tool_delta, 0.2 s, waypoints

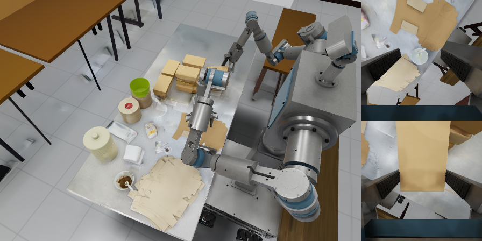R 278 962 1024, -28 96 -3, -10 0 100, 88. L 103 903 565, 5 100 -3, 100 -5 7, 91. Camera 1105, 0 83 56, 100 0 0

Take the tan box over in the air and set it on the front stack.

R498499501500500499496 L488502504502500527502
